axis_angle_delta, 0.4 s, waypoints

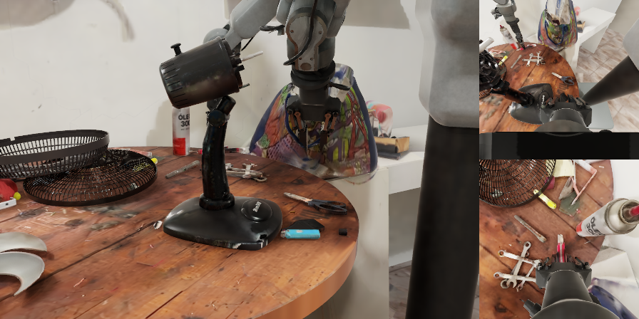R 597 -364 35, 7 2 -100, 36 -93 0, 29. L 267 91 179, 0 -53 -85, -100 0 0, 26. Camera 205 997 411, 21 -94 -28, -97 -22 1

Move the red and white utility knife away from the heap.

right position: 0.3 -0.1 -1.7; rotation: -0.72 -0.26 0.64 0.6; gripper: 4.2
left position: -0.1 0.0 0.0; rotation: 0.22 -0.67 -0.71 0.1; gripper: 2.6
